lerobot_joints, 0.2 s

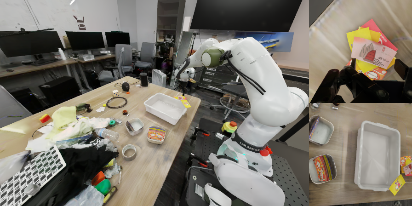R joints -31 52 -20 -87 21 137 -102, 470 -519 75, -2 -1 -100, -68 73 1, 74. Camera 276 507 657, 37 -72 -59, -87 -48 3
{"j1.pos": -30.9, "j2.pos": 52.4, "j3.pos": -20.1, "j4.pos": -87.3, "j5.pos": 21.0, "j6.pos": 137.2, "j7.pos": -102.4, "grip.pos": 89}

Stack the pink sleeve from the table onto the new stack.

{"j1.pos": -38.1, "j2.pos": 50.5, "j3.pos": -11.3, "j4.pos": -89.9, "j5.pos": 14.8, "j6.pos": 141.0, "j7.pos": -138.1, "grip.pos": 89}
